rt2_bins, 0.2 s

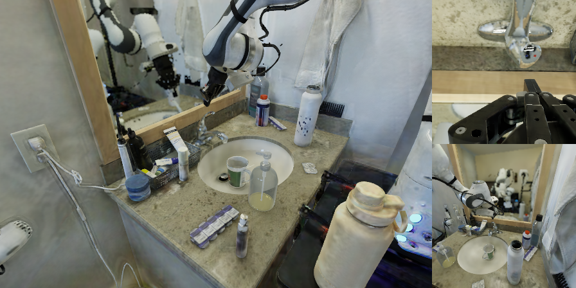R 690 -68 188, 44 0 -90, 0 100 0, 0. Camera 127 584 497, 54 -68 -50, -79 -62 -1

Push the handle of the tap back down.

0 128 128 128 128 128 128 254
